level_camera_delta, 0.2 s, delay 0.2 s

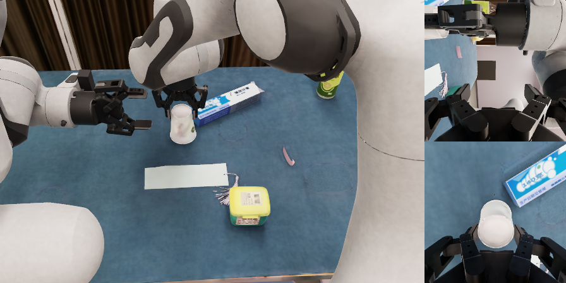R -62 659 661, 1 100 0, 100 -1 -1, 55. L -130 549 559, 100 0 -2, 0 -100 1, 85. Camera 747, 2 76 65, 100 -3 0

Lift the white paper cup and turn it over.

R497520505500500501500 L500500500500500500499
